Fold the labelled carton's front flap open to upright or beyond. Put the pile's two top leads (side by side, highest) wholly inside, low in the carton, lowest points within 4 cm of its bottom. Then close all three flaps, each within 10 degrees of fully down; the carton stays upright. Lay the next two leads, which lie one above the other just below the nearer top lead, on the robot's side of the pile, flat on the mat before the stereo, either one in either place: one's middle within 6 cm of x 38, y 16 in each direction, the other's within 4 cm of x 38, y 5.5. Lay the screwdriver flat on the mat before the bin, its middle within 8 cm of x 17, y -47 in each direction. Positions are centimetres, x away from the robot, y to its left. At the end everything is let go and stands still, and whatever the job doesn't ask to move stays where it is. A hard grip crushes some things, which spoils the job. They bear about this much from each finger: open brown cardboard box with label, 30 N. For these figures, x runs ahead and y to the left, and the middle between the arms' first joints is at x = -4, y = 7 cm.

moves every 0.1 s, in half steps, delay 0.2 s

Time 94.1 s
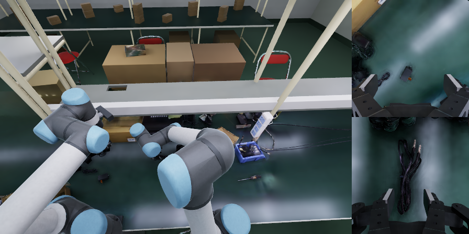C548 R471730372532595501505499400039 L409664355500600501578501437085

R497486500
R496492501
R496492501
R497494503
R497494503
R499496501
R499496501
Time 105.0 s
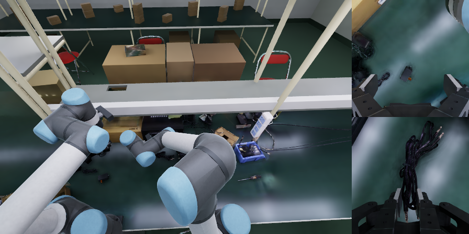C548 R460727369526595516551500414018 L409664355500600501578501437085

R490520521500490500490
R488524525500490500490
R490520521501492499490
R494520520500492497490
R494524520499492499490
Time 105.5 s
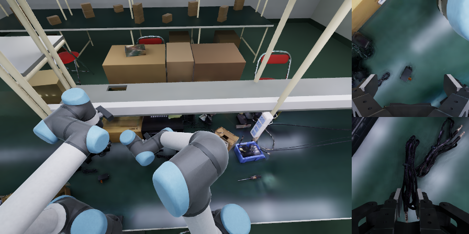C548 R457730373525595518557500418018 L409664355500600501578501437085

R495520515500494500490
R497522508
R500526503
R503526500
R504516499499500499514
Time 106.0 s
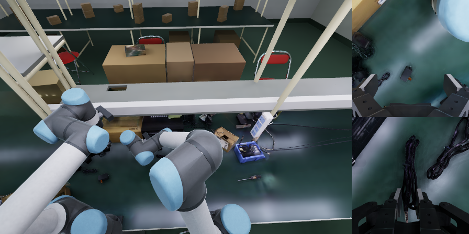C548 R455733376524595519561501421018 L409664355500600501578501437085

R504508499499500499512
R504508499499500499512
R503508500499500499506
R503508500
R503506500
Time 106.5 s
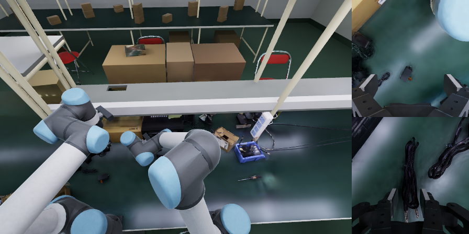C548 R455736376524595519561500421030 L409664355500600501578501437085

hold
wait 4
R500488500
R499476499
R496466498
R494472500
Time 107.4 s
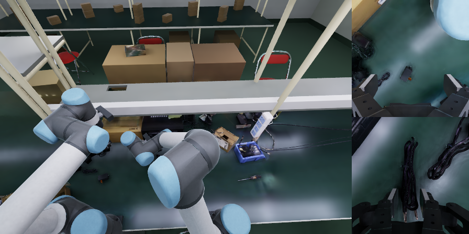C548 R455736376525595518561499421030 L409664355500600501578501437085

R496470498501500501530
R499466496501500501530
R500460494501500501530
R500466492501500501518
R499478496501498501507
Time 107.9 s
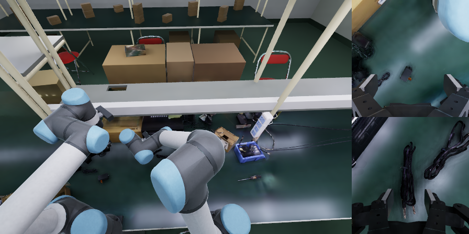C548 R455730375525595518561499421047 L409664355500600501578501437085

R497488497
R497494500
R496494498
R497494500
R497494500
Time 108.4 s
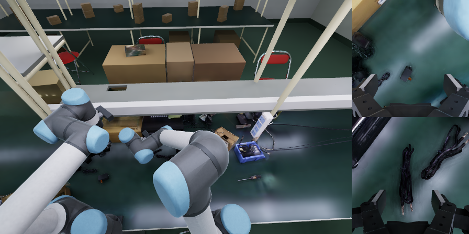C548 R456727375525595519561500421060 L409664355500600501578501437085

R499496501
hold
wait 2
R504484496501500501500
R517446483503500509500
R536404468507500516500
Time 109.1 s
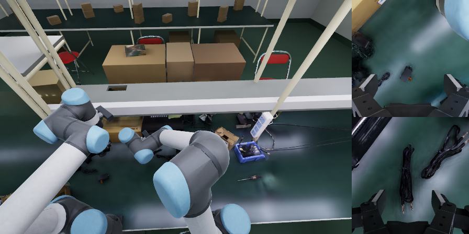C548 R455726375524595519561500421060 L409664355500600501578501437085

R549384456509500521500
R551396452511498520500
R538430464508498514500
R519470482503498506500
R507496496
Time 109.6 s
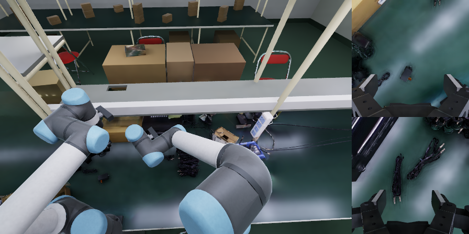C548 R464706367512596525561513422060 L409664355500600501578501437085

R501504499
R503504500
R501504499
R501504499
hold
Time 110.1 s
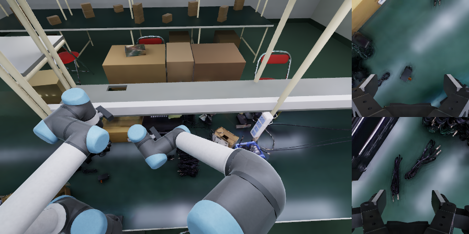C548 R465703366510596526561514422060 L409664355500600501578501437085

hold
hold
hold
hold
hold
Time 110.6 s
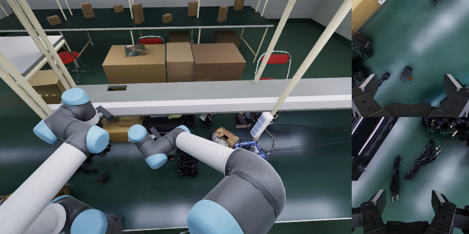C548 R465703366510596526561514422060 L409664355500600501578501437085

hold
hold
hold
hold
hold
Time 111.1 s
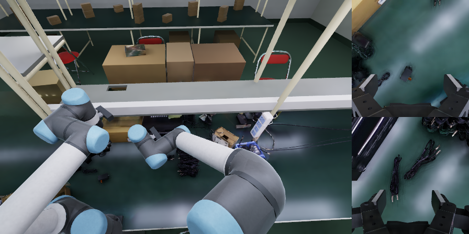C548 R465703365510596526561514422060 L409664355500600501578501437085

done
